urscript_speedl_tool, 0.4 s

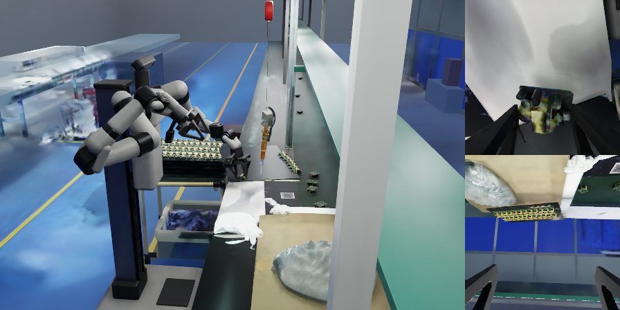R -103 451 1455, 78 62 -10, 12 1 99, 89. L 39 755 1798, 18 98 -8, -88 20 43, 47. Camera 804, 0 34 94, 100 0 0

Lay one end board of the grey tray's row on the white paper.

speedl(in_tool([0.000, 0.000, 0.000, 0.00, 0.00, 0.00]), a=5) # right
rq_move(3) # right
speedl(in_tool([0.078, -0.029, 0.030, -0.01, -0.05, -0.33]), a=5) # left
rq_move(136) # left
